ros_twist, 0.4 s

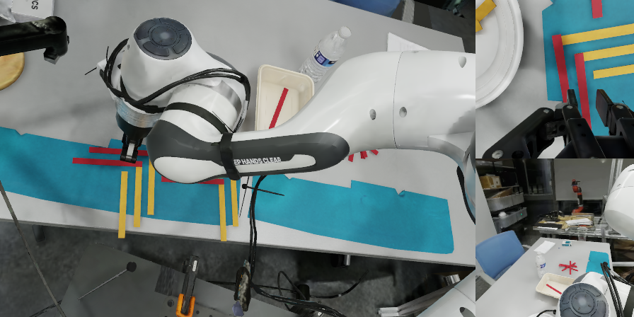R 390 306 86, -1 2 -100, -98 -18 1, 27. Camera 53 246 865, 45 -17 -88, 27 -91 31

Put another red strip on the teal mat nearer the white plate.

twist: {linear: {x: 0.100, y: -0.101, z: 0.056}, angular: {x: 0.01, y: 0.00, z: -0.67}}
gripper: {position: 0.026}
